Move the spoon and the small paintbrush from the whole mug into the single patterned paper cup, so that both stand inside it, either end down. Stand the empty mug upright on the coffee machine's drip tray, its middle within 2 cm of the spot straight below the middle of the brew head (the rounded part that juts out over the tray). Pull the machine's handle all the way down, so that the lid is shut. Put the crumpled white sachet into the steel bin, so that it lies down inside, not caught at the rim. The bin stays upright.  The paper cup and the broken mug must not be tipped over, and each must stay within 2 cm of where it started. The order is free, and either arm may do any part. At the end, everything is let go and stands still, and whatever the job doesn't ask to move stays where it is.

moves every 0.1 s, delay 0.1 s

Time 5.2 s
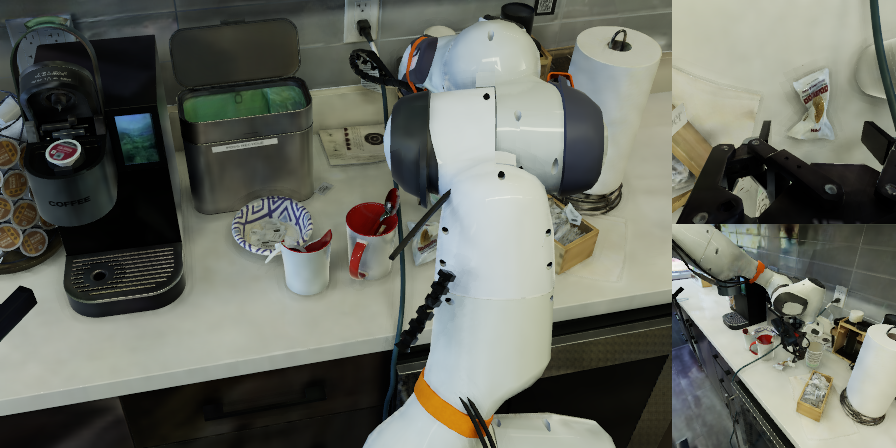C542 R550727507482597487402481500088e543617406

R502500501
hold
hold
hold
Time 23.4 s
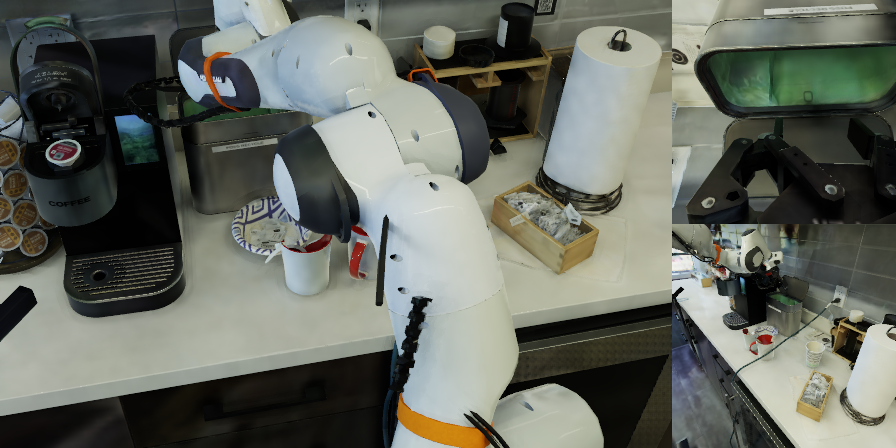C542 R461681546487580558402498481067e515618401

R542506453492518502500
R543505452492518502500
R543504451492518502500
R543504449492518502500
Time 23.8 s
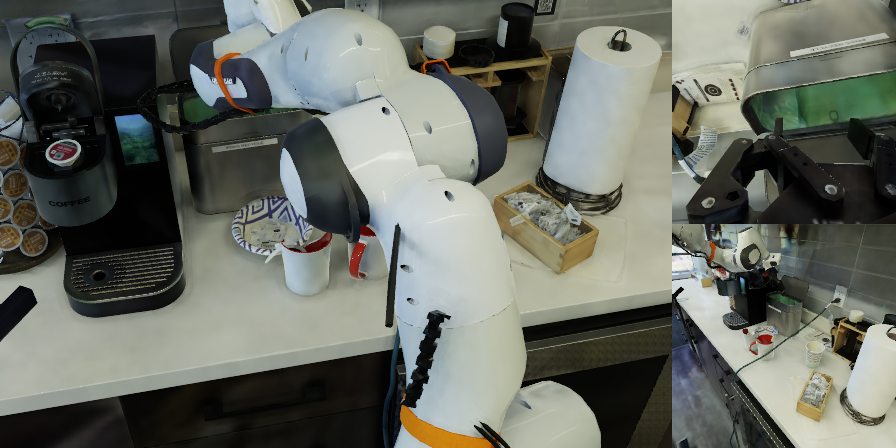C542 R472683537496585552400496499067e518611394

R542504450492518502500
R542505450492518502500
R542505450492518502500
R540505451493518502500
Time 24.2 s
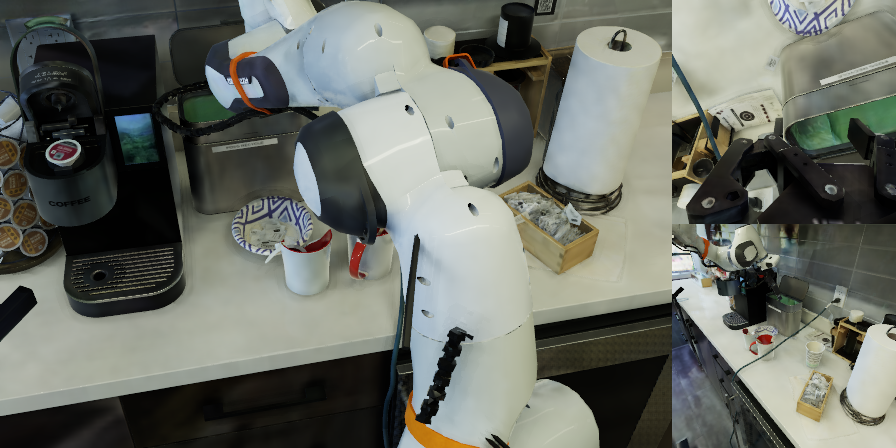C542 R484684527503589545401496516067e521606388

R540505451493518502500
R540505450493518502500
R539505451493518502500
R539505451493518503495
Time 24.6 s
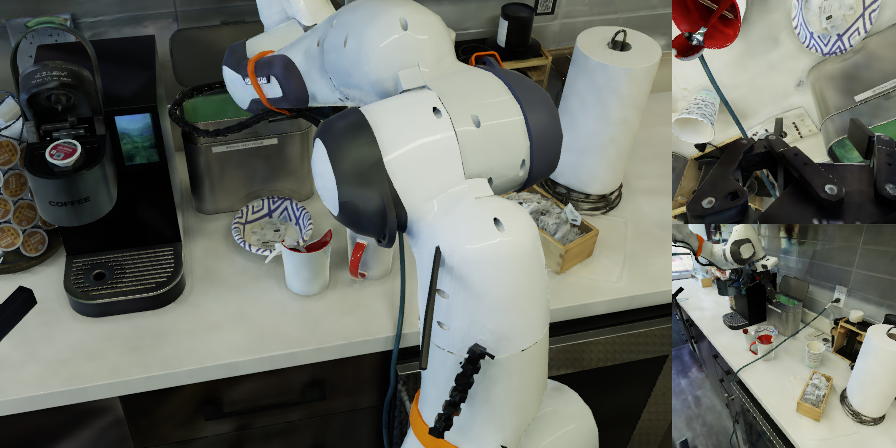C542 R495686517509592537405497532067e526602382

R538506452493517503495
R535506455494516502500
R528505462495513502500
R523504466496511502500
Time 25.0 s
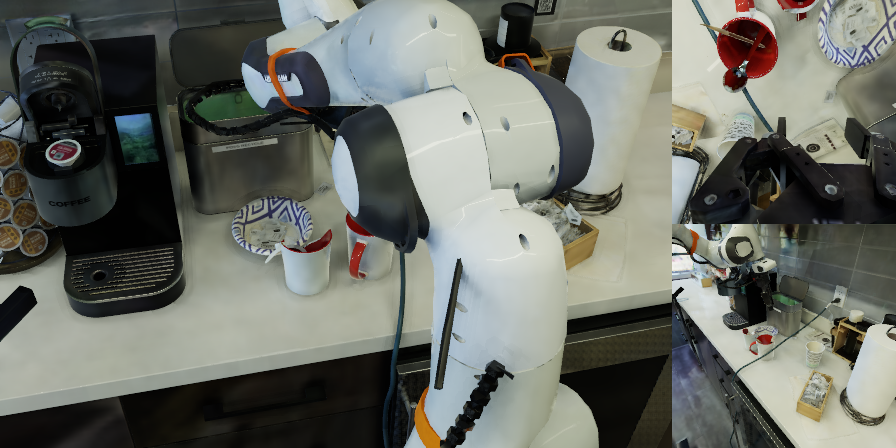C542 R504687509512595529411498545062e530599377

R521504470497510501500
R519504472497510501500
R518504474498509501500
R516504477498507501500
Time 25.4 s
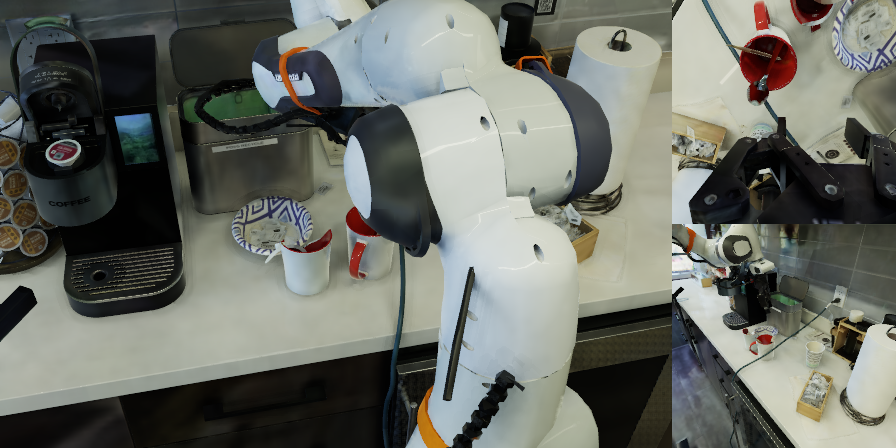C542 R509687502514596524416499554062e532598374

R515503479498506501500
R514503480498506501500
R513503480499506501500
R512503480499506501500
